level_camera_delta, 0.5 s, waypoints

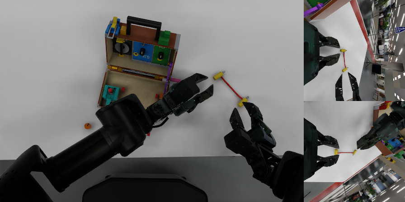R 291 799 120, -3 64 77, 62 -59 51, 29. L 193 810 202, 73 49 48, 56 0 -83, 25. Camera 843, 2 98 17, 100 -2 0

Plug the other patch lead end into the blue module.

R493512492527554528501 L498499502501500501501
